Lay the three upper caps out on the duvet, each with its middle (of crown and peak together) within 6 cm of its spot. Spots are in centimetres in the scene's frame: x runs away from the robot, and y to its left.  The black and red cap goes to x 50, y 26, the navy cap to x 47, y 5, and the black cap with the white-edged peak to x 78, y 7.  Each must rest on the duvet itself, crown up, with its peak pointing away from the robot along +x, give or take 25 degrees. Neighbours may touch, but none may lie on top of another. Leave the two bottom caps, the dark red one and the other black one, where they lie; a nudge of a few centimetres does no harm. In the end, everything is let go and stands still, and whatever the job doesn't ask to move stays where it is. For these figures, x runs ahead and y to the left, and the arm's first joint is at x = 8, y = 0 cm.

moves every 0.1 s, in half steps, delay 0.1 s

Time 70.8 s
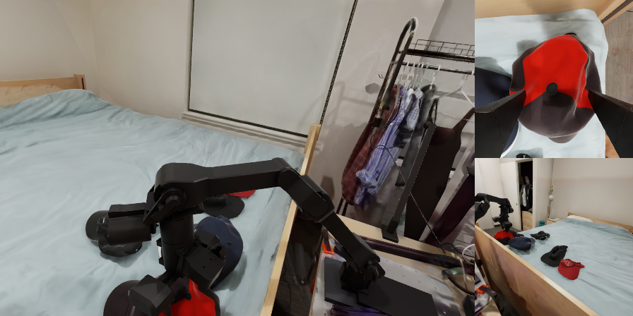C524 R485615329508599493452497413080

R498468500498500508500
R498474500499502506500
R498474500498500508500
R498472500498500508500
R500470500498500508500
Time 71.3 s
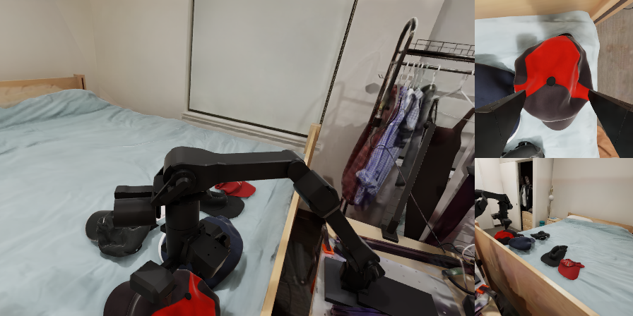C524 R485608329502600491452493413080

R502470500498500508500
R500474500498500508500
R500488500
hold
hold
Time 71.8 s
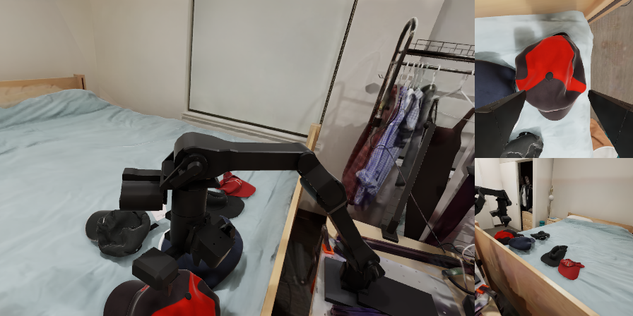C524 R486603329498599490452490413080

hold
R499494506500506502500
R493472521500520510500
R491444541499540520500
R491422557495556530500
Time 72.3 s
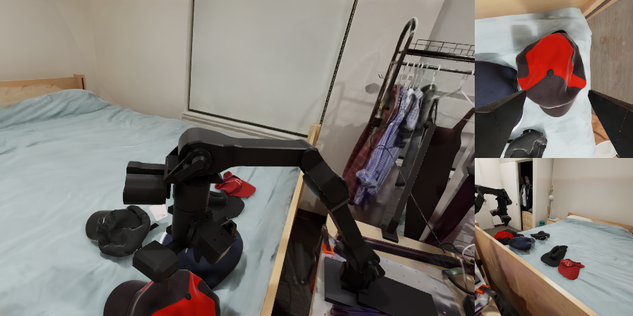C524 R485598332490599491442487420080

R495412567492566533500
R502412570490566535500
R508418563488562532500
R511434552490550526500
R509460533492532517500
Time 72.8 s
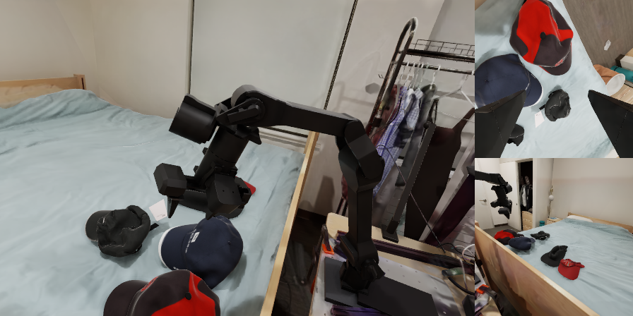C524 R485577349459591498416462461080

R505484515496512507500
R502498502
hold
hold
hold
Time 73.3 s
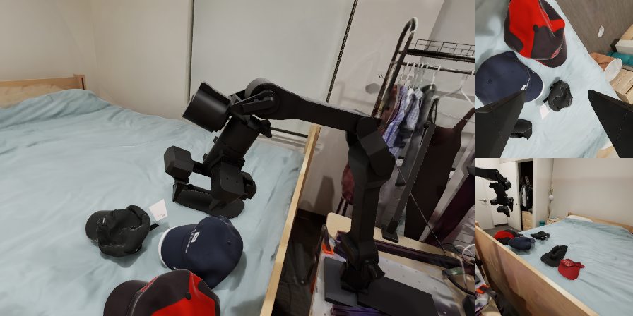C524 R485575350456590498416459466080

hold
hold
hold
hold
hold
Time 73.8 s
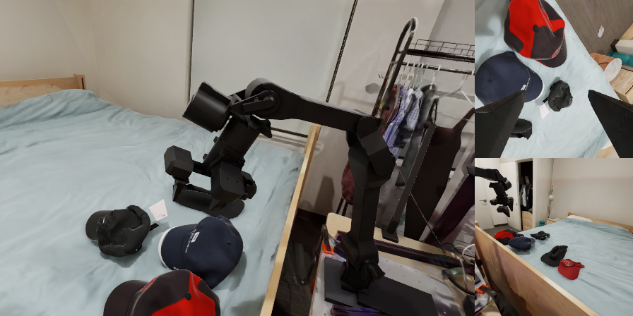C524 R485575350456590498416459466080

hold
hold
hold
hold
hold
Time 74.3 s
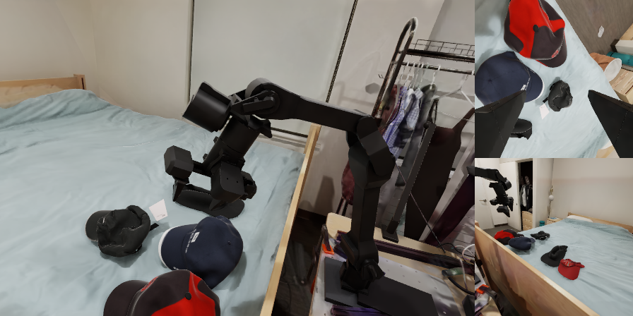C524 R485575350456590498416459466080

done
